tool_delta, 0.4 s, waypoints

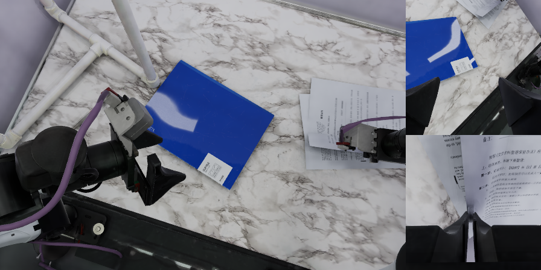R 463 708 127, 2 100 4, 14 -4 99, 8. L -62 507 86, 83 42 36, 52 -37 -77, 91. Camera 748, 0 97 24, 100 0 0

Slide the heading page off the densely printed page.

R534570518506502497492 L500500500
